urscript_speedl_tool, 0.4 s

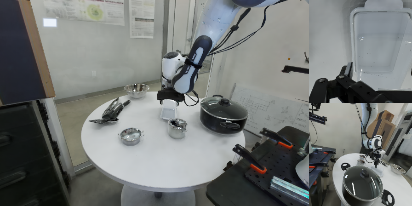R 101 425 847, 6 94 33, -99 0 17, 86. Camera 499, 1 44 90, 100 -2 0

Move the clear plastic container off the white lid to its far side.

speedl(in_tool([0.002, -0.002, 0.025, 0.00, 0.00, 0.00]), a=5)
rq_move(0)
